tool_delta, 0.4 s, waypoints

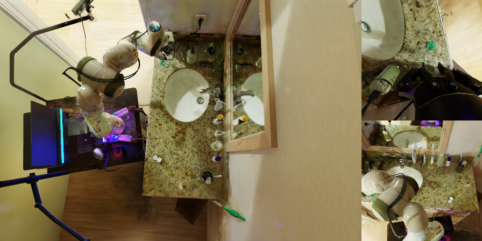R -118 1218 742, 8 99 14, -87 0 50, 48. Camera 1311, 0 98 19, 100 0 0

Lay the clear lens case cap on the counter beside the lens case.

R500500582500500500501
